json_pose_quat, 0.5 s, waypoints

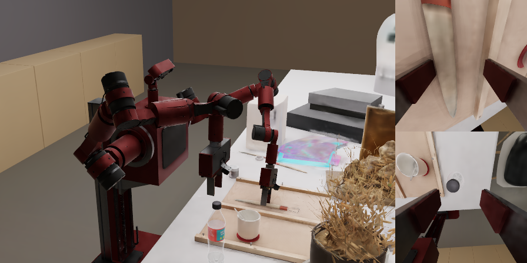R 407 -319 307, 0 -1 -100, -5 -100 1, 55. L 483 140 31, 0 -38 -92, -1 -92 38, 68. Base. Head 1 47. Camera 816 -1522 962, -34 88 -34, 93 36 0
{"right": {"position": [0.407, -0.319, 0.307], "rotation": [0.006, 1.000, -0.026, -0.002], "gripper": 0.055}, "left": {"position": [0.483, 0.140, 0.031], "rotation": [0.195, 0.981, -0.004, 0.002], "gripper": 0.068}, "base": [0.000, 0.000, 0.000], "head": [0.016, 0.818]}

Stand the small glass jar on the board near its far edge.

{"right": {"gripper": 0.054}, "left": {"position": [0.479, 0.165, 0.064], "rotation": [0.186, 0.983, -0.003, -0.004], "gripper": 0.070}}
